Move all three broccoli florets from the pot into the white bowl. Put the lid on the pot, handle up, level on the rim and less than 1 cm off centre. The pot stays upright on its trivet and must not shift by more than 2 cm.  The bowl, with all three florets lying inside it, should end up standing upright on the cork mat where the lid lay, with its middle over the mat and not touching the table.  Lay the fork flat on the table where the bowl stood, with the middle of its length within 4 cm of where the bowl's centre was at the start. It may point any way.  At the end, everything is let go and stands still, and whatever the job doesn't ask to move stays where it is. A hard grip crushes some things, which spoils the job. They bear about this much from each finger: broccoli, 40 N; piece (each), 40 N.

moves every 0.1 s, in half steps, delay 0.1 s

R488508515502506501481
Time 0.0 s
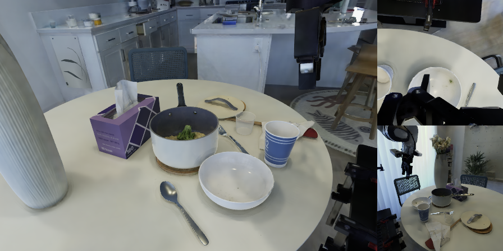C531 R548540332509596475446484417089e645439301

R474516529505514504481
R457528548509522505484
R447538563511530504495
R439542571511534504500
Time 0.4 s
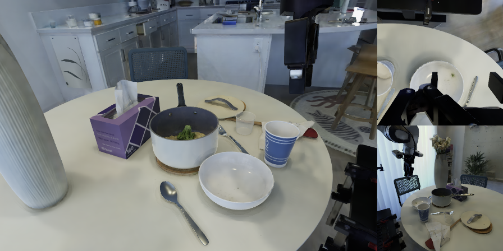C531 R543542337504597477441484421070e643438302

R451534558510528502500
R447532561510528502500
R441532566512530502500
R436534574515532501500
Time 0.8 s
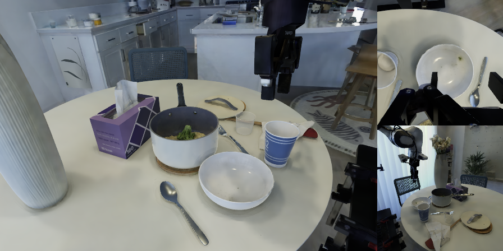C531 R536548345499598481430485430070e636437306

R449528562513526500500
R447530563513526499500
R443532568513528499500
R435536576515532499500
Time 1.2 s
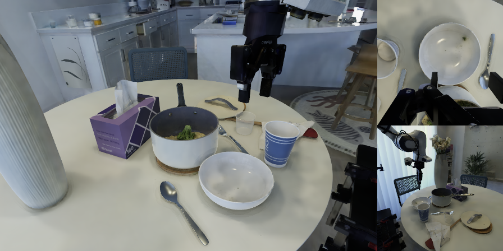C531 R529553353495599487422488439070e628437310

R447530563513526500500
R446532565513526499500
R443534568513528499500
R435536576515532499500
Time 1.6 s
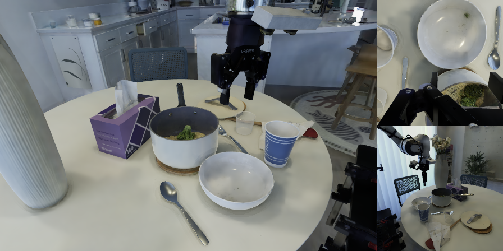C531 R522558361494600493414491449070e620439315

R445530563511526498500
R444532565511528498500
R441534568513530499500
R433536576515532499500
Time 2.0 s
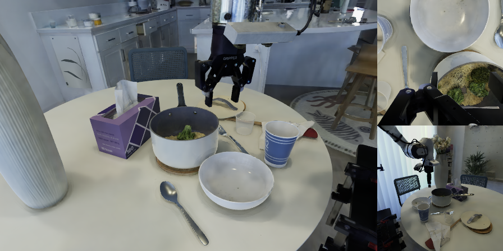C531 R515562369493600500408494461070e612441320

R445532563511526498500
R443534566511526498500
R440536574514530497500
R438536580516532497500
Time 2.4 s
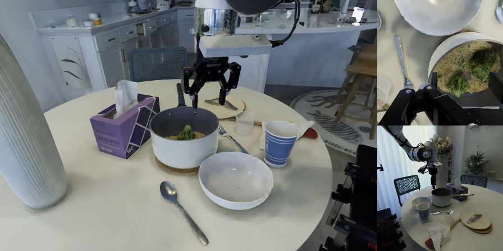C531 R508567377495600506404496473070e604445325

R445532567511526498500
R448530560511522498500
R453526553511520498500
R456522550511520498500
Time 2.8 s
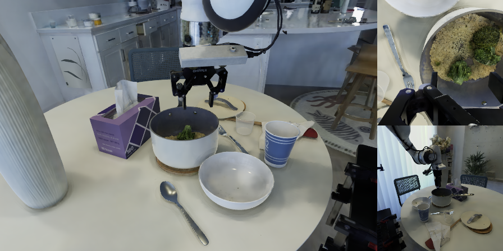C531 R502572385497599511401498485070e596449330

R462518544510518497500
R469514538508514496500
R475512533508512496500
R481508529508510495500
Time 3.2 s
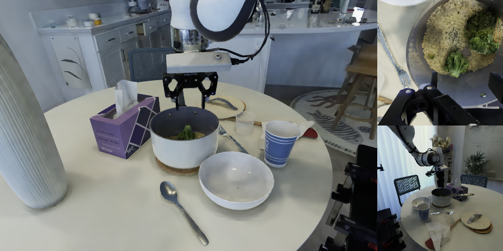C531 R497574389497599513400498492070e591453332

R484506526507510494500
R486506525507510494500
R486506525507510494500
R492504522507508494500
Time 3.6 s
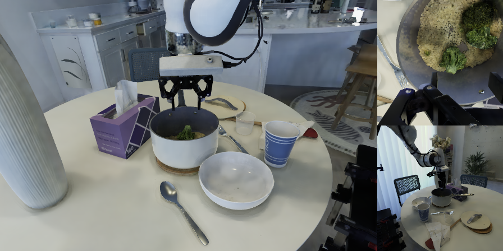C531 R495576391498599515400498496070e589455333

R496502518504506495500
R500500513504504495500
R500498511504502495500
R503496510504502495500
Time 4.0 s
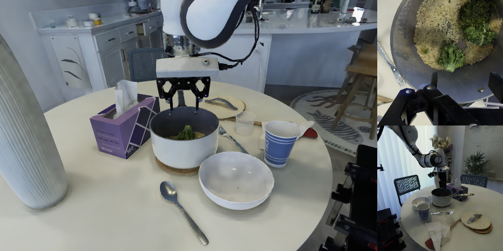C531 R494577392498599516400499497070e588456334

R503496510504502495500
R502496507504502495500
R500498504
hold
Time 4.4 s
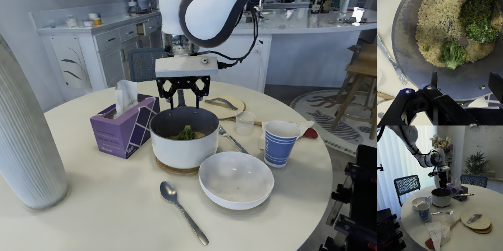C531 R494576393500598517400501497070e587456333

hold
hold
hold
hold
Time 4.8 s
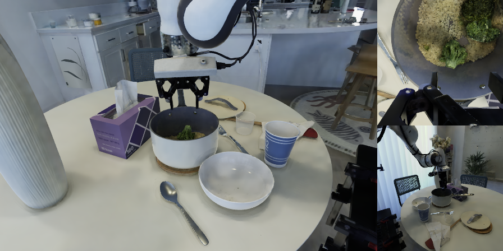C531 R494576394501598518400501498070e586457334

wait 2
R499530504
R499558508
R497586514
R493578514
R487580517
